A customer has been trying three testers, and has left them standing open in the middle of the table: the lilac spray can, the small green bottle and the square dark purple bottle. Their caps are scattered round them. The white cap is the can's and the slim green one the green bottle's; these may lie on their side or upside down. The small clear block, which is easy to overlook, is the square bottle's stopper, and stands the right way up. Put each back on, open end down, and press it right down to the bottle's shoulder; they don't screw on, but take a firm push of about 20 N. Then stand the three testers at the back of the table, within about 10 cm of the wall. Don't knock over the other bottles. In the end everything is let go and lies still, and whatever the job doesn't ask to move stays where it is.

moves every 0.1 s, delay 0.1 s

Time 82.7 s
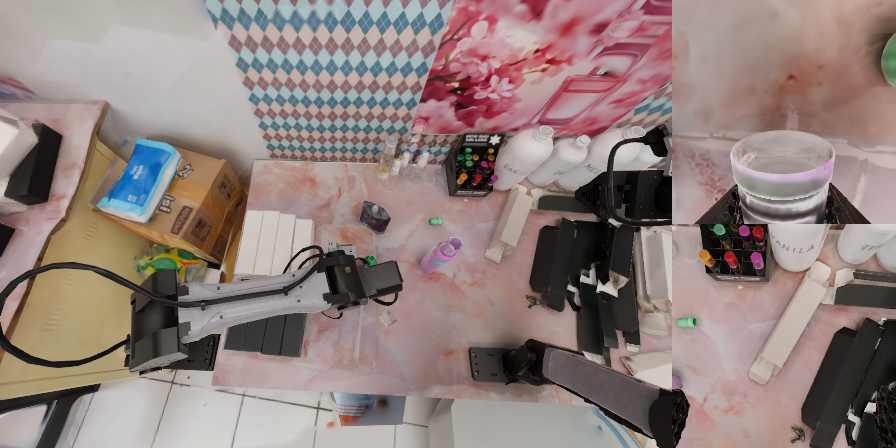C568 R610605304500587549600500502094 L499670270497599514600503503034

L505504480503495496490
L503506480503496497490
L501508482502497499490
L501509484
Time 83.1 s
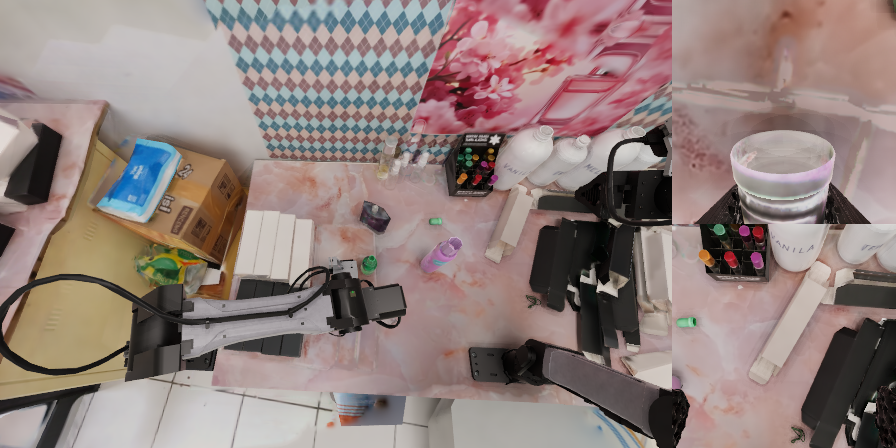C568 R610605304500587549600500502094 L501671264499599514600500507034

L501510488
L500511491
L499513492
L497516494
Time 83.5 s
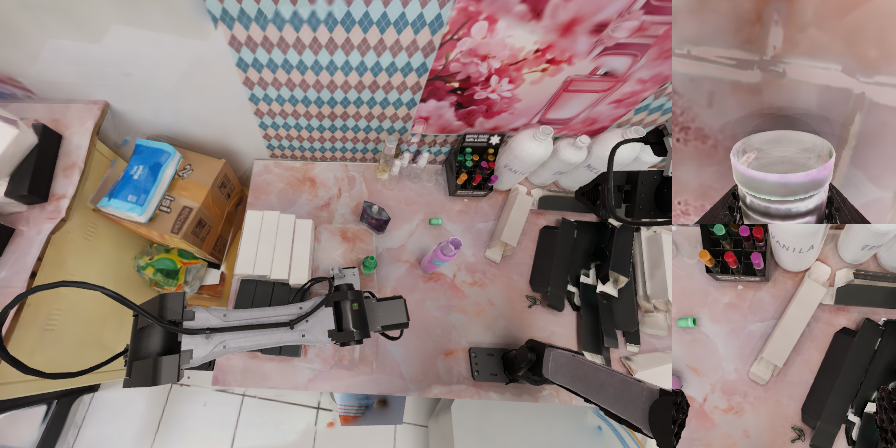C568 R610605304500587549600500502094 L503671262501599515600498509034

L496519495502502503490
L494521496502502503490
L493521496502502504490
L493519497502502504490
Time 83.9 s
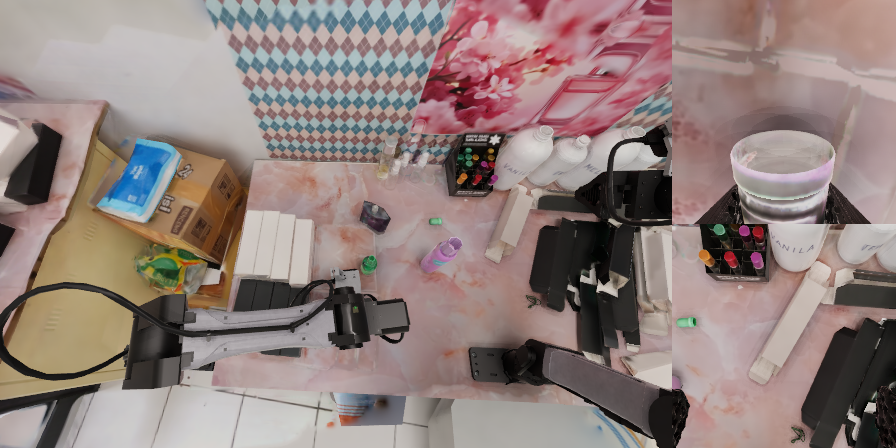C568 R610605304500587549600500502094 L503673261502599515600497509034

L494516497502502504490
L493516497502502504490
L493516497502502504490
L493516497501502504490
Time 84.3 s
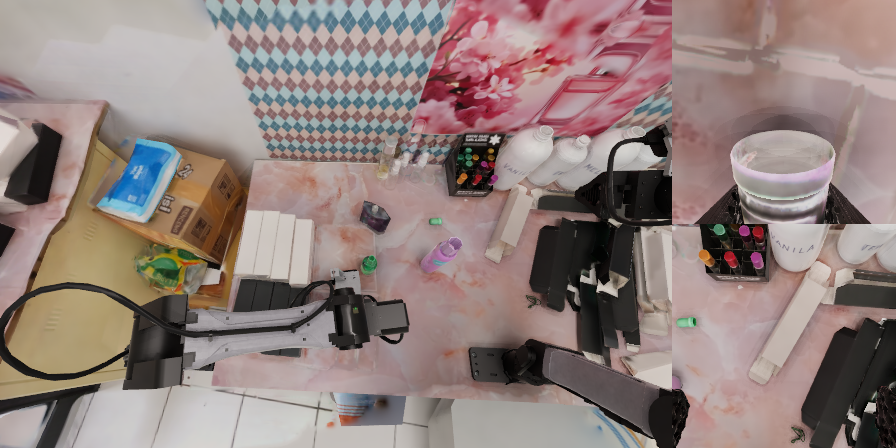C568 R610605304500587549600500502094 L503674261502599515600497508034

L494513498501501504490
L496507499
L499502501
hold
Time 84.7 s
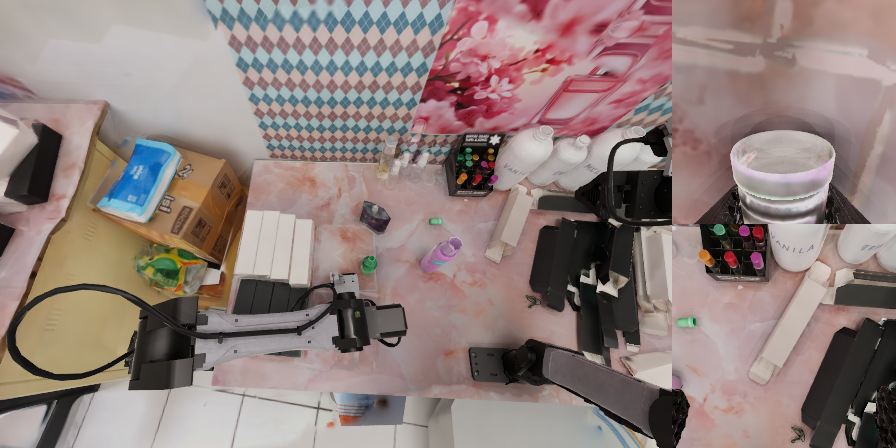C568 R610605304500587549600500502094 L502677260498599516600501507034

hold
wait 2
R491500496502503500500 L499499500500500500527
R483501492505507500500 L499499500500500500527
R471503486507508501500 L496492499500500501523
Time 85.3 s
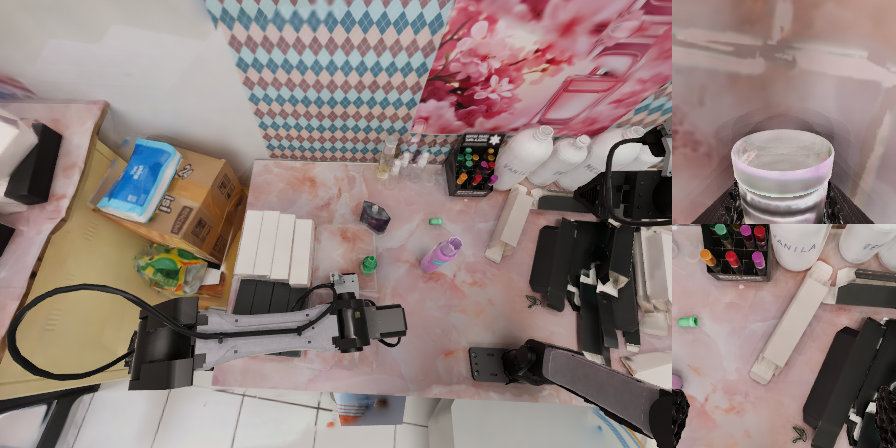C568 R607607304499588548600500502094 L502677260498599516600501507058

R468500482510510500500 L494485498500501502500
R472497483511510500500 L492480497500501503500
R474501486511511501500 L487469500500501503500
R475505488511512501500 L484458503501502501500
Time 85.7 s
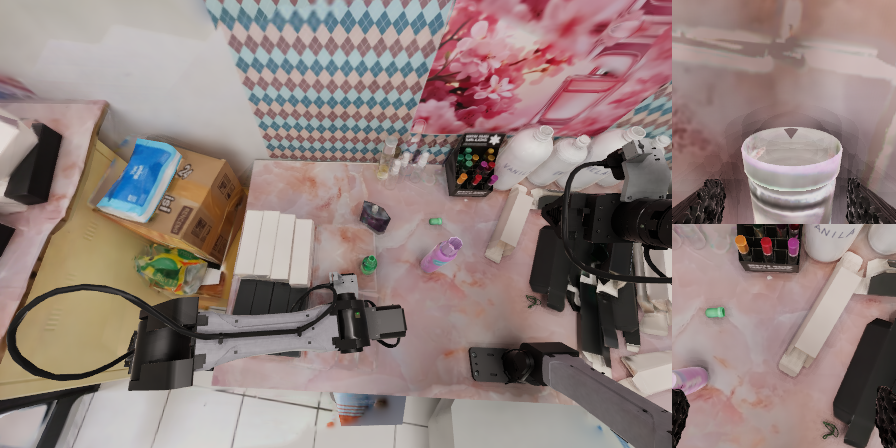C568 R593609296499585553600501501094 L500677260495599516600504507059

R475507488510511501500 L484451505
R475507489511511502500 L478445510503502498500
R477506490512512502500 L471446514503503498500
R475508490512511503500 L463450517503503500500
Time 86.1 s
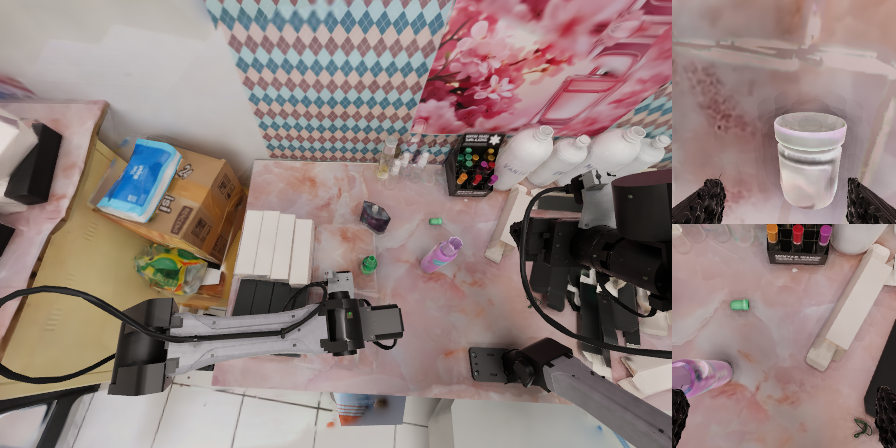C568 R581614290498582557600500502094 L497666261498598518600501505059

R487503496510511503500 L467465515502502502500
R488503496510511503494 L465470514502503503500
R485505495510511504494 L463471513502503503500
R474510490510506503500 L457467514502503503500
